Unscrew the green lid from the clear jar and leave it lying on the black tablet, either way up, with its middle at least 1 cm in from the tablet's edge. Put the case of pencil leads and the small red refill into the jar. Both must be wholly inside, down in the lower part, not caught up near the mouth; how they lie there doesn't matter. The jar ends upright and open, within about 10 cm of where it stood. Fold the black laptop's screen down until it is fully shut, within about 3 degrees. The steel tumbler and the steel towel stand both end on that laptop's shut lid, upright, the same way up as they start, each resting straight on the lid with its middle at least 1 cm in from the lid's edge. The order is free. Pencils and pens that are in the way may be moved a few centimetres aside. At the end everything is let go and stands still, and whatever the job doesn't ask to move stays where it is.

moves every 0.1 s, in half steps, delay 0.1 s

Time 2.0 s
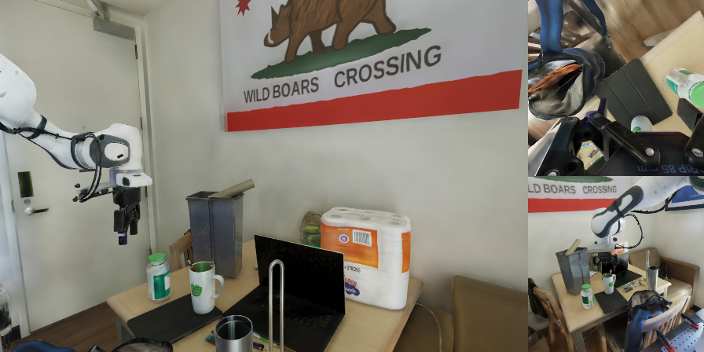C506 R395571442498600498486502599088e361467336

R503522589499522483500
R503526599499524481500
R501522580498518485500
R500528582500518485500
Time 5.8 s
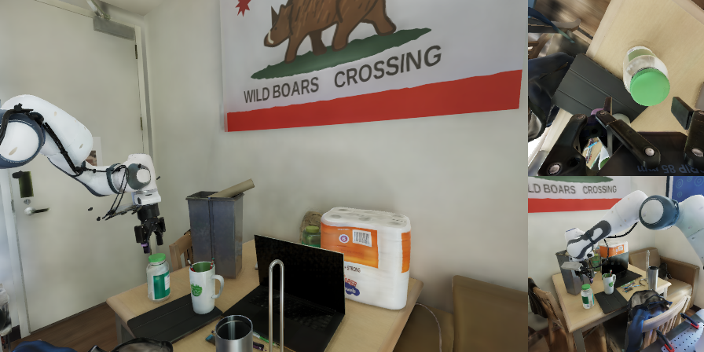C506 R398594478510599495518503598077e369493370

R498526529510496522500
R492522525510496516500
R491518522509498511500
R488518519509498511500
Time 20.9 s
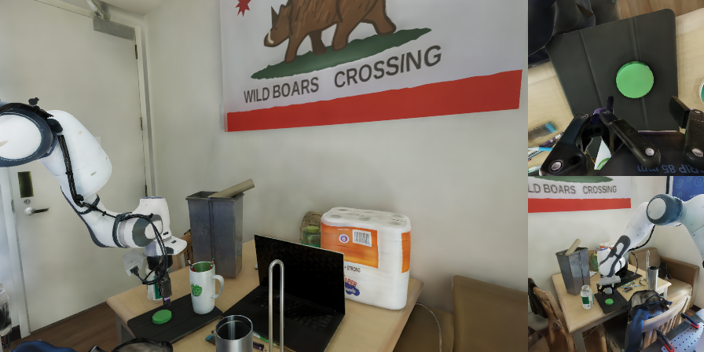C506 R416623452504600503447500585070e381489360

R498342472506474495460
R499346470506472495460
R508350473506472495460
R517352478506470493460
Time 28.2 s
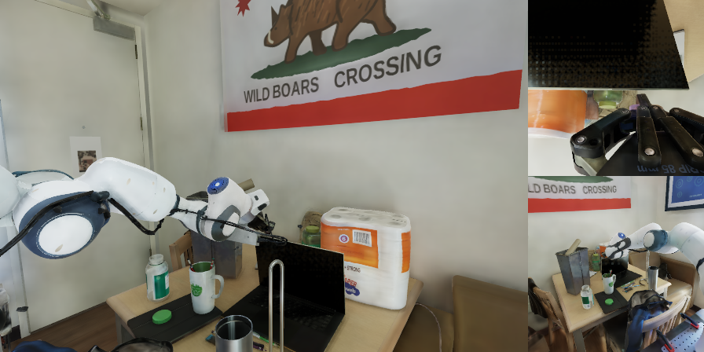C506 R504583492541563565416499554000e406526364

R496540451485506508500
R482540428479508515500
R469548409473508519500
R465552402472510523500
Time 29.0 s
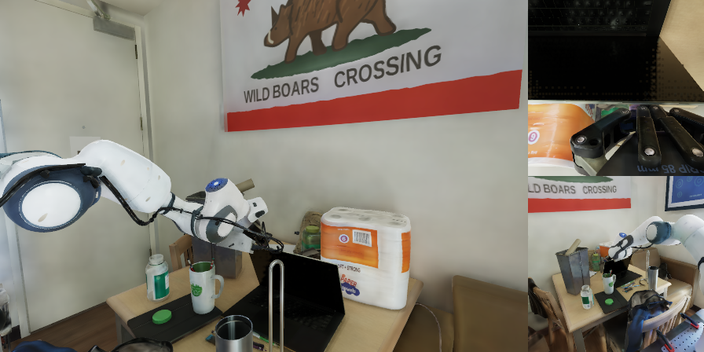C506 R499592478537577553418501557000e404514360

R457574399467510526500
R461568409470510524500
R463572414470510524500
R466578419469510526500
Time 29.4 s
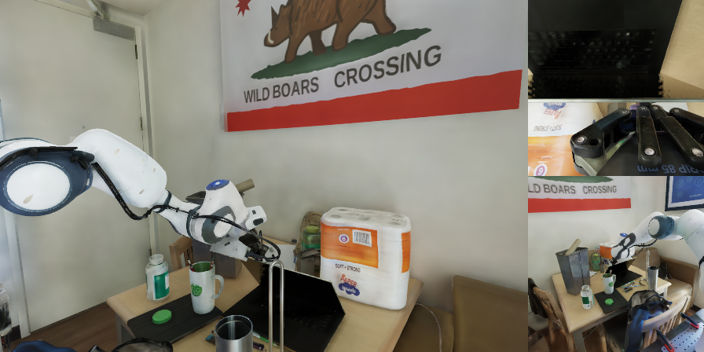C506 R495601466530586540419501559000e403508358

R470576426472510525500
R474580434472510525500
R479586439472510525500
R484586449475510522500
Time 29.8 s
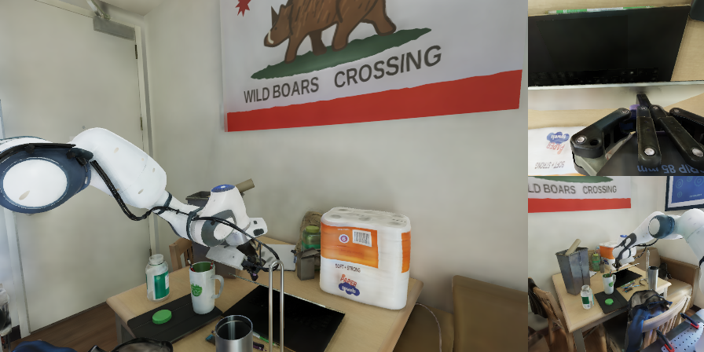C506 R490611456521594527421500561000e404508357

R491592462475510522500
R500592473475510520500
R505586485478510518500
R510574495481510513500
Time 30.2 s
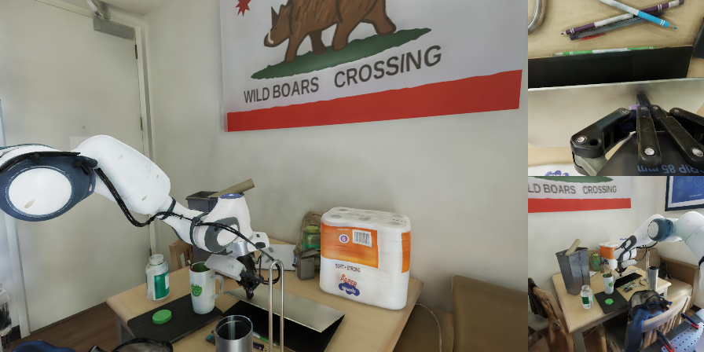C506 R487622447511598515422499563000e405512358

R511564503489508509500
R512556508493506504500
R512546510495506503500
R510540507496506501500
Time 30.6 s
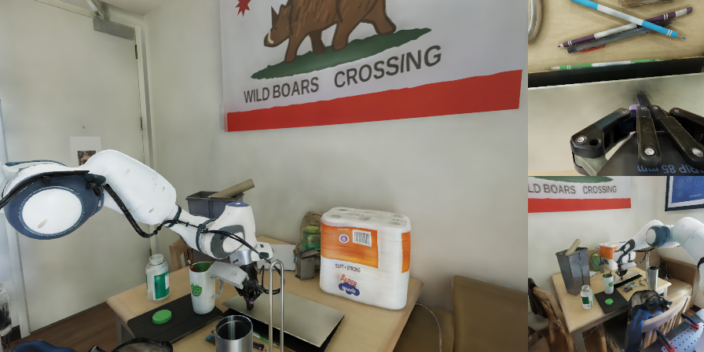C506 R487629446507599510423499564000e407519360

R508536507496506501500
R508530507
R508528507
R507526506
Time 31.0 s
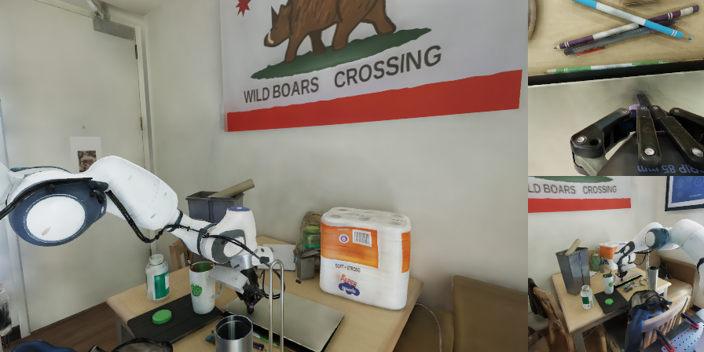C506 R487633446506599509423499564000e407522361

R507526506
R507526506
R507528506
R507528506
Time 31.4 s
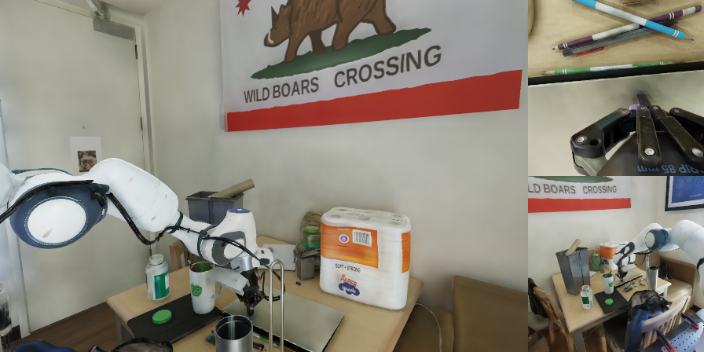C506 R487634446506599509423499564000e407523361

R507524506
R508522507
R508518509
R508518509
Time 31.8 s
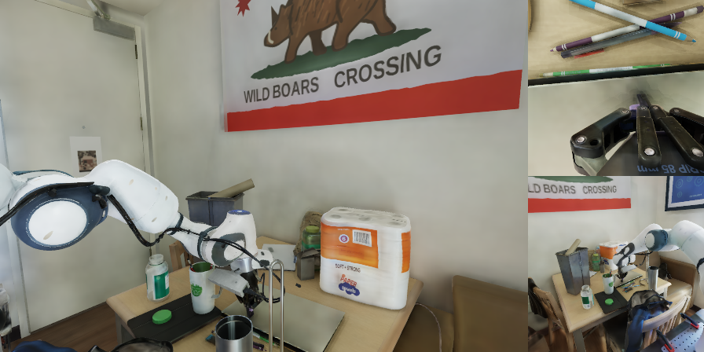C506 R487635446506599508423499564000e407523361

R508518509
R508514507
R500500500500500500500
hold
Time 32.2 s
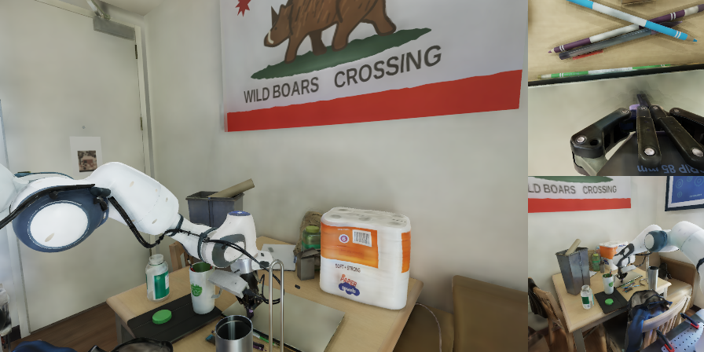C506 R487636446506600508424499565000e407523361

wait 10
R501454496
R502410492502502499500
R503366482504504495500
R501336469504506495500
R495326453504510495500
R490326445504512495500
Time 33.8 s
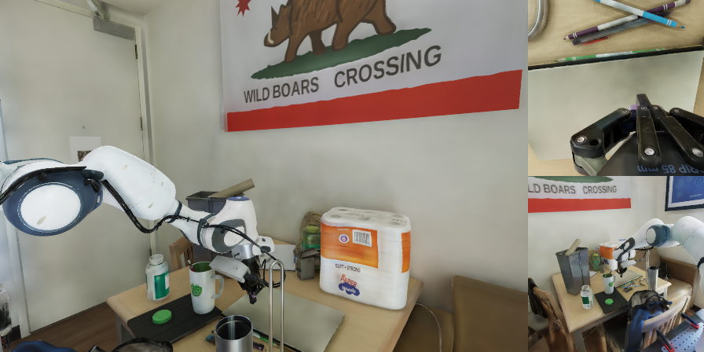C506 R490621447509599511425500566000e405515359

R485334439504512495500
R483338438502512494500
R482344434502512494500
R483346432504512493500
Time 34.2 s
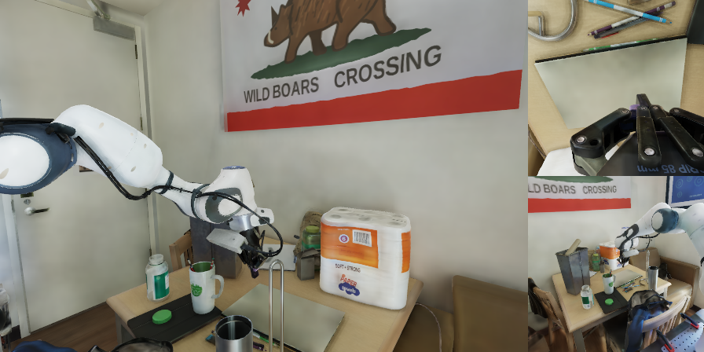C506 R492597442514598514428500570000e401499353

R486352423504512493500
R489356411504512493500
R494368396507514492540
R495378384507516490540
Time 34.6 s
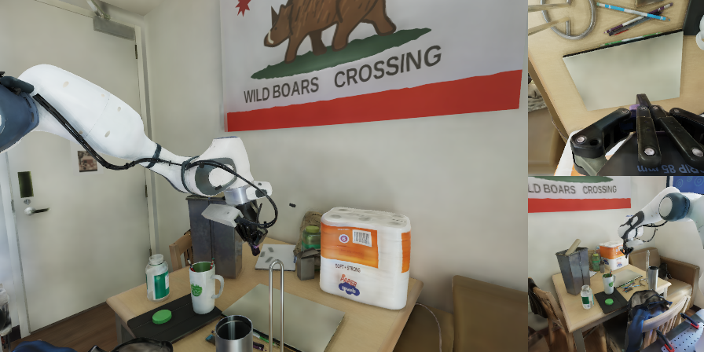C506 R494576433520597517432501573001e394486345

R495402384510516488540
R495422392513516485533
R495438400513516483524
R490460430510510486515
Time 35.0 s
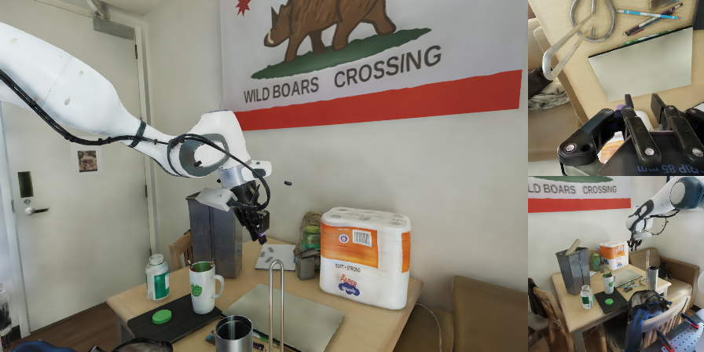C506 R497562417526595519439501579034e386476336

R492468431510510488507
R495470427510512486500
R501468421511512485500
R499470433510510486500
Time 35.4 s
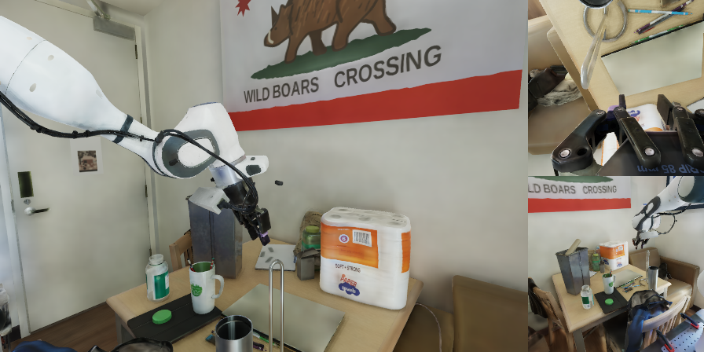C506 R498558407533592521444501583045e381471330

R495474440508508488500
R494476450507506490500
R494480457507504490500
R495480461507504492500
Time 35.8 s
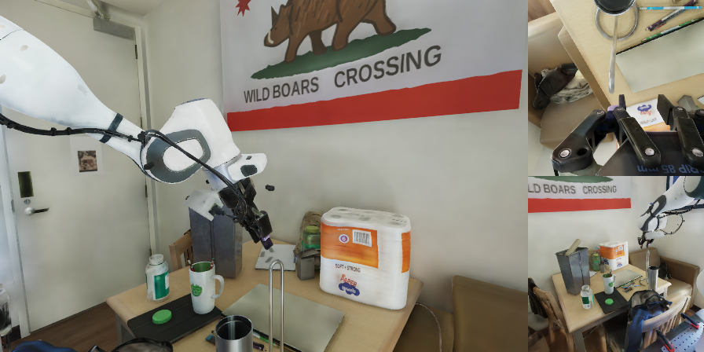C506 R499557397538590522449500586045e377469326

R495482467505502491500
R495480474505500491500
R496480480503500490500
R496480480502498492500
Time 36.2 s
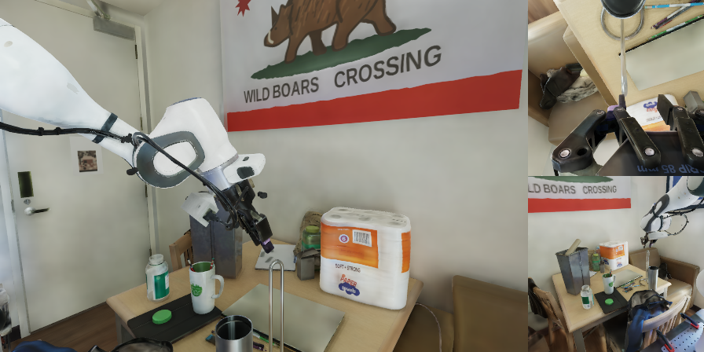C506 R500556392540589523452499588045e375467324

R496482480502498492500
R498480480502498492500
R496482486502496492500
R496482493502496494500
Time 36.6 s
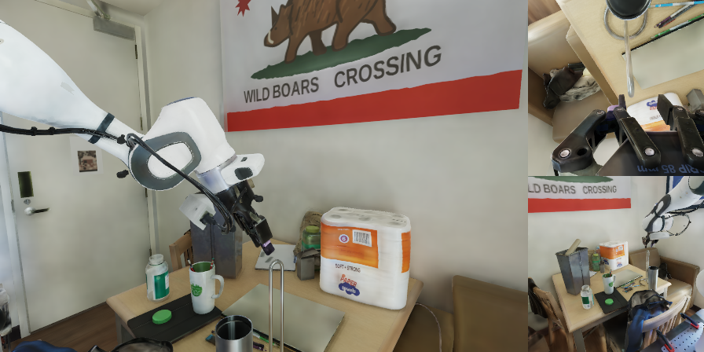C506 R500556389541588523453499588045e374467323

R494482498502496494500
R496482501500496494500
R496482501500494494500
R496482501500494494500
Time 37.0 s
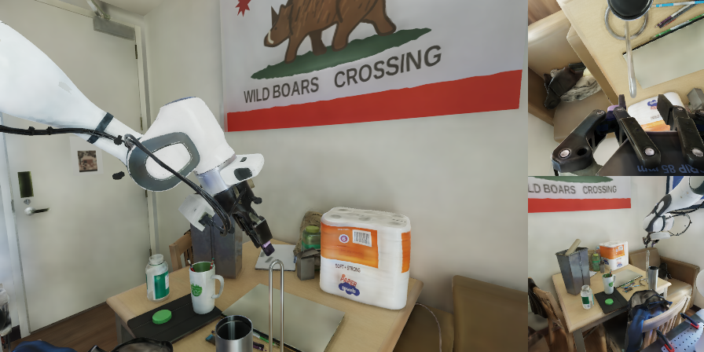C506 R500556388542588524453498588045e374467322

R494484500499496496500
R494490500
R496494501
hold
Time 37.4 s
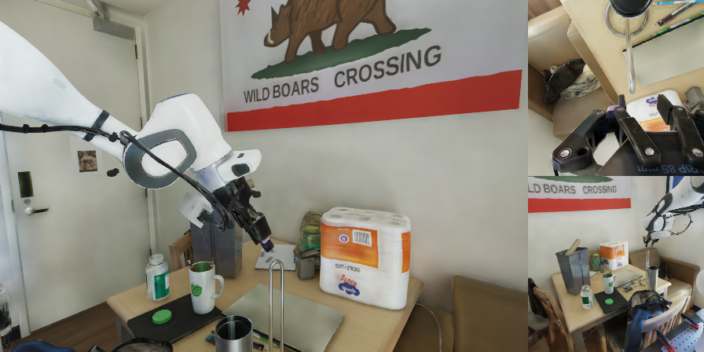C506 R500554388543587524452499588045e372466321

hold
R504504501
R504502499
R504502499
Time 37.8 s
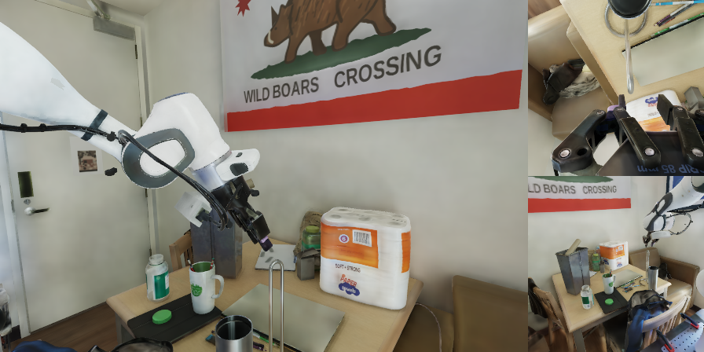C506 R499554389543587525452499588045e372466321

R504502499
R504502501
R504502501
R504502501
